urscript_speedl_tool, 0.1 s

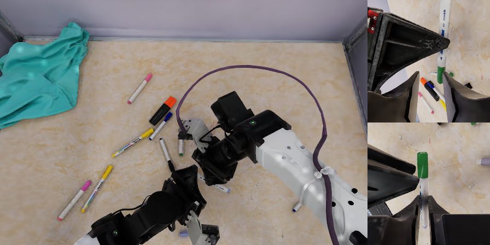R 59 659 104, -53 83 -18, 40 43 81, 12. L 18 639 105, 71 50 49, -24 83 -51, 32. Camera 747, 0 93 36, 100 1 0

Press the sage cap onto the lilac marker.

speedl(in_tool([-0.033, 0.049, -0.060, -0.20, 0.14, 0.18]), a=5) # right
rq_move(255) # right
speedl(in_tool([0.024, 0.019, -0.017, -0.21, -0.07, -0.13]), a=5) # left
rq_move(160) # left
